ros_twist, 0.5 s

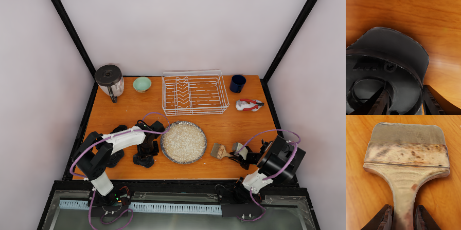R 190 -305 15, 35 67 -65, 90 -43 4, 18. L 200 124 21, -5 2 -100, 20 -98 -3, 30. Camera -155 -12 967, 54 1 -84, -1 -100 -2

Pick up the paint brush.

right_twist: {linear: {x: 0.061, y: 0.020, z: 0.179}, angular: {x: -0.18, y: 0.02, z: 0.20}}
right_gripper: {position: 0.000}
left_twist: {linear: {x: -0.031, y: -0.136, z: 0.093}, angular: {x: -0.04, y: 0.17, z: -0.84}}
left_gripper: {position: 0.000}
